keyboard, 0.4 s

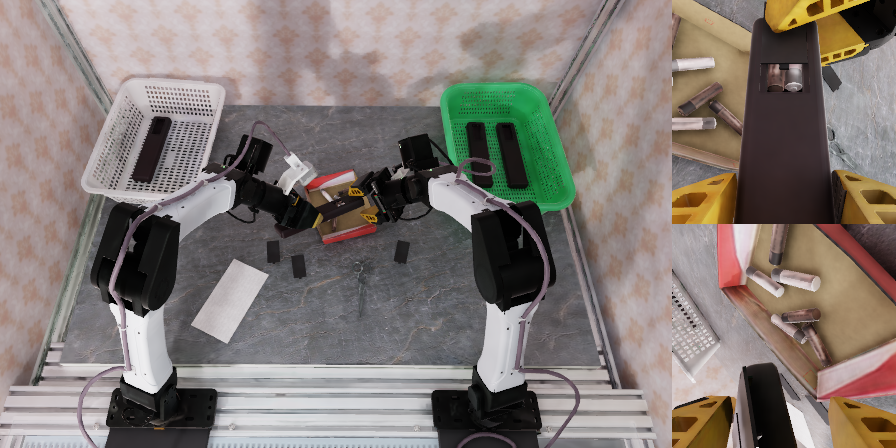R 51 895 557, -72 67 19, 49 69 -54, 45. L -44 878 516, 77 64 4, 46 -51 -72, 47. Camera 981, 0 87 49, 100 0 0

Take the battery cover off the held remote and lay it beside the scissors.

R> a4 r20 w11 i5 q1 j3 x1 L> x46
